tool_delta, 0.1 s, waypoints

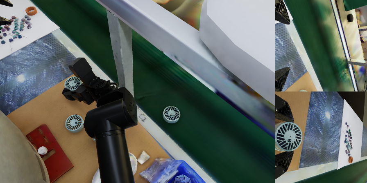R -251 646 422, -66 52 54, 63 0 78, 63. L -470 503 642, 77 61 20, 25 1 -97, 92. Camera 708, 0 86 51, 100 0 0

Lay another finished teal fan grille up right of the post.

R509502493500501499460
